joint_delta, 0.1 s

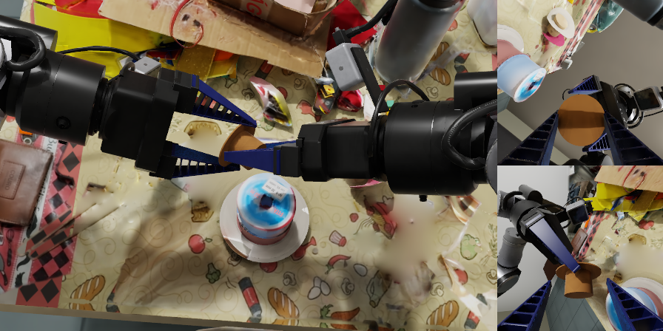R joints -33 -42 25 -106 -94 58 -80, 370 18 192, 16 89 -42, 43 -45 -78, 75. L joints -38 35 -16 -72 115 82 51, 380 29 188, -7 -96 -28, 56 -27 79, 59. Camera 136 5 835, 32 2 -95, 6 -100 0

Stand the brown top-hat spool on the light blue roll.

R500500500500500500500505 L500500500500500500500484
